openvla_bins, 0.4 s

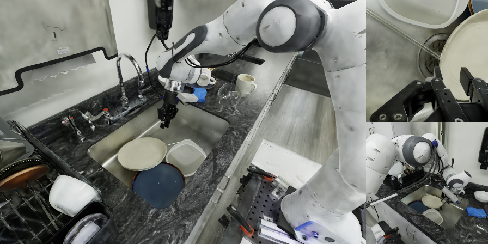R -87 16 848, -25 94 24, -52 8 -85, 30. Camera 542, 7 -75 -66

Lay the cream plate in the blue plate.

123 141 134 123 132 130 87
